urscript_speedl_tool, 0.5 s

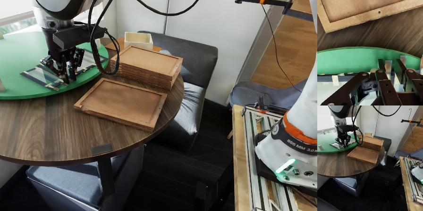R -255 347 508, 0 100 0, -52 0 -86, 23. Camera 391, 8 65 76, 99 -12 0

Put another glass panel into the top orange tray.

speedl(in_tool([0.000, -0.001, 0.000, 0.00, 0.00, 0.00]), a=5)
rq_move(255)
